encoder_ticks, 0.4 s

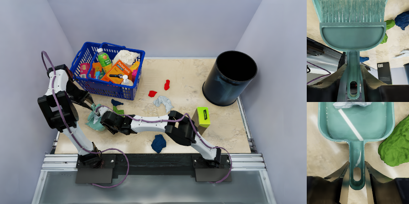R joints 74 131 98 -13 13 12, 190 239 56, 40 59 -71, 83 -56 0, 26. L joints 21 109 89 -86 13 -39, 268 341 143, -18 -31 -93, 88 -48 -1, 21. Camera -163 9 978, 48 -1 -88, 0 -100 1
2888,3541,3168,1898,2198,2188,26,2281,3284,3061,1066,2201,1603,21

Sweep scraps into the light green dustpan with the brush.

2888,3541,3168,1898,2198,2188,0,2277,3272,3044,1039,2220,1615,0
